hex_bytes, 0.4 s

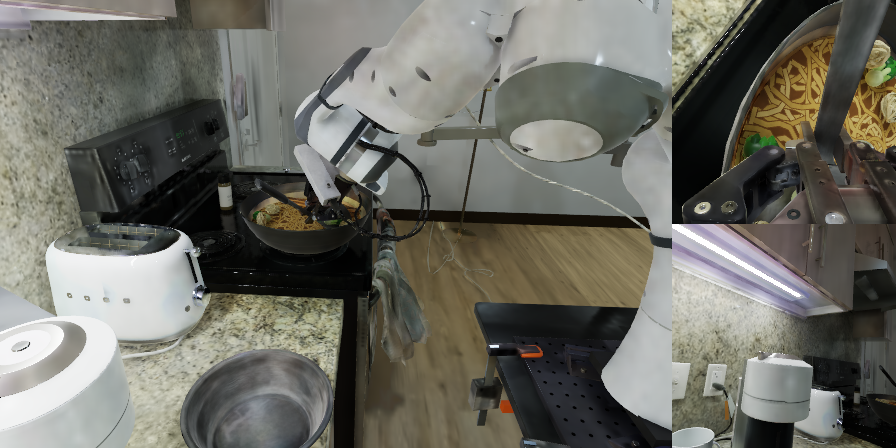R -64 374 877, -52 78 34, -44 -59 68, 19. Camera 491, 0 41 91, 100 0 0

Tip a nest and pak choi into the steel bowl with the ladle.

7D575E7757FF807800FFF
